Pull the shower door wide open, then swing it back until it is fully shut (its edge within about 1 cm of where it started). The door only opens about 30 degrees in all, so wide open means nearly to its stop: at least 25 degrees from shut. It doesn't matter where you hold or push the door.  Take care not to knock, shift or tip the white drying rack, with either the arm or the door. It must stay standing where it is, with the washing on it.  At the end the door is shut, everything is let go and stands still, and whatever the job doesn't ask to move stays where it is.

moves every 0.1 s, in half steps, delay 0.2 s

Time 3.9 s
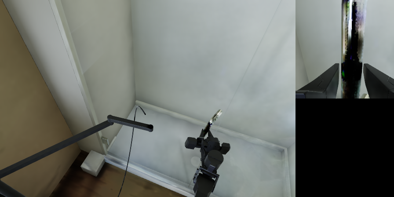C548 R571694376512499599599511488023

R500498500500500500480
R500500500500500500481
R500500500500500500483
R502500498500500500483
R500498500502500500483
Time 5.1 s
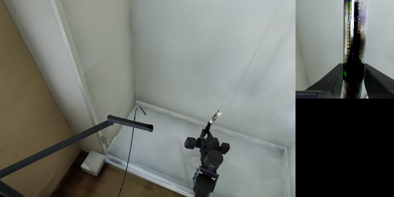C548 R571694376512499599599511489018

R484502467500502500490
R471504442500506500490
R458502425500506498490
R443504408500506498490
R436504398500508498490
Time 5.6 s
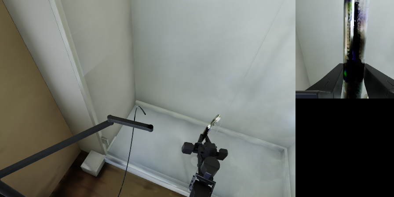C548 R567694369514499599598511486017

R426502395500508498490
R422502395502508498490
R418500397502508498490
R414502401500510498490
R412500404500510498490
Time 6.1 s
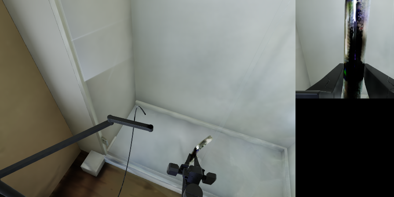C548 R549694342521498598597510479017

R409504408500508498490
R413502419502508498490
R418500427502508498490
R429502442
R443498452500504498490
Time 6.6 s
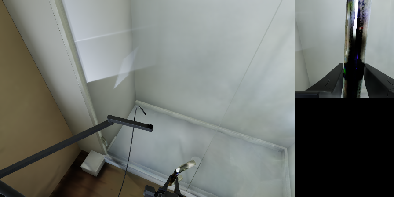C548 R527693320529498596595509471017

R460498467
R469500478
R485496489
R492498494
R496498498
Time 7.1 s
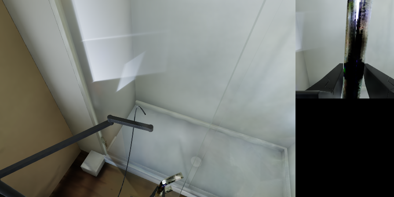C548 R515693311532497595595507468017

R496496498
R500496498
R498496500
R500496498
R498494498
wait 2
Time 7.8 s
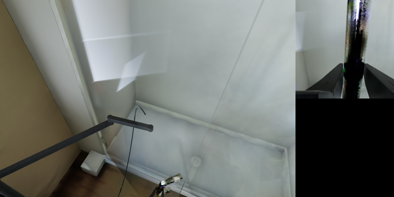C548 R515693310532497595595507468017

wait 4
R502500502
R506498504
R519498515
R533498524
R552496541500496500490
R567496552500494500490
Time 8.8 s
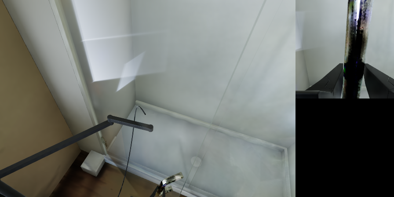C548 R517693312531497595595506469017

R580494567502492502490
R586496575502492502490
R585494583500492502490
R585496585500492502490
R583494589500492502490
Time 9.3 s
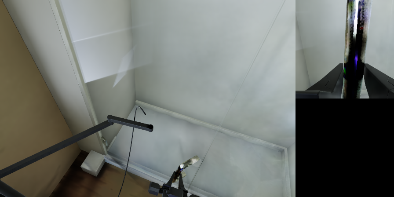C548 R533693325526498597596508474017

R581496589500492502490
R576496593500494502490
R572496593500494500490
R567498590500494502490
R561498586500492502490
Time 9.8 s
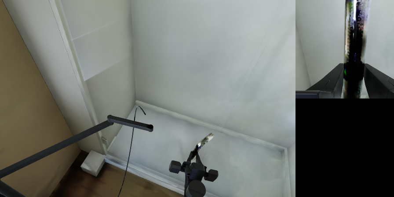C548 R555694350519499598598510481017

R551498577500494502490
R542498569498496502490
R533504554498498502490
R527504544500498502490
R518502529
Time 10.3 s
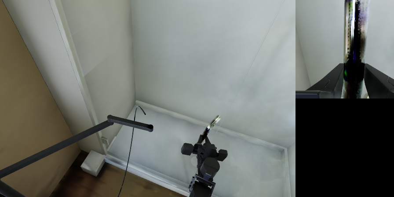C548 R567694370513500599598511487016

R515504519498498500490
R509506511
R504502506
R504504502
R504506500
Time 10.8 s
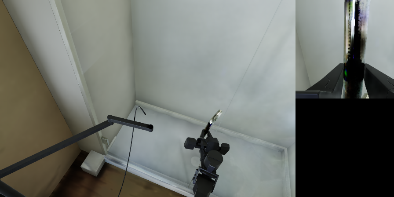C548 R570694376512500599599511488017

R502504500
R504508500
R502504500
R502504500
R502506500
hold
R502504500
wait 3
R502500498500500500524
R502500498500500502524
R500502496500500500532
R496500492500500500511
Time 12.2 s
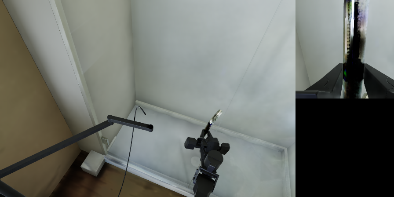C548 R571694376512499599599511488028

R492498469500504500510
R489498445500506502505
R485488417500508502509
R482476397500508502505
R479464392500508502509
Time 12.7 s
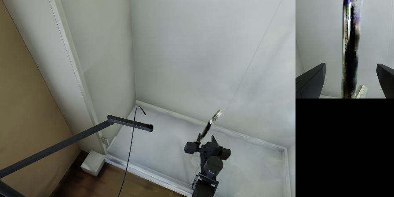C548 R570693367515500599598510485055

R476458398498510502505
R484466433498506502509
R488480463500502500505
R495496488
R496500498
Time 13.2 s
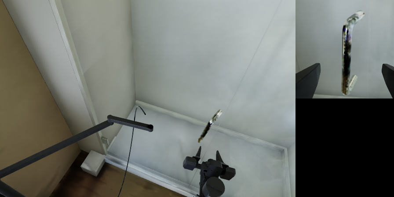C548 R566683345522500597597510478068

hold
hold
hold
hold
hold
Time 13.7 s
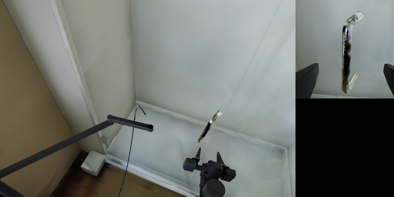C548 R566682344523499597597510478070

hold
hold
hold
hold
hold
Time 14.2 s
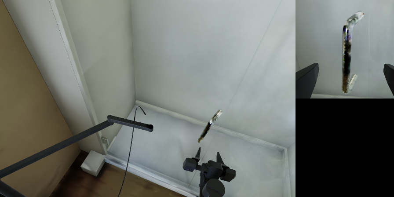C548 R566682344522500597597510478070

hold
hold
hold
hold
hold
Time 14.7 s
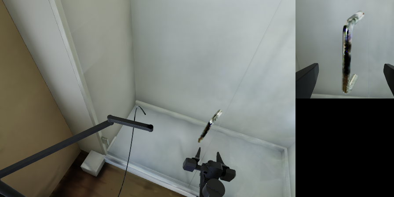C548 R566682344522500597597510478070

done
